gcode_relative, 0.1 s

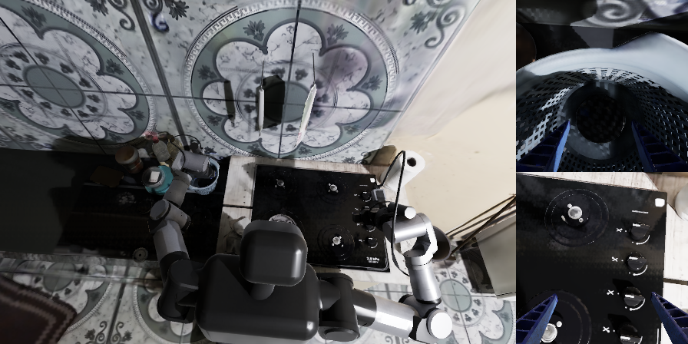R 357 -410 245, 57 9 -82, 17 -99 0, 103. L 564 321 51, 30 2 -95, 8 -100 0, 72. Camera -98 5 1267, 51 3 -86, 8 -100 1

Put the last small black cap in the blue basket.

T2 G91 G1 X-0.2 Y0.1 Z1.0 A0.0 B-0.1 C0.0 S71.7
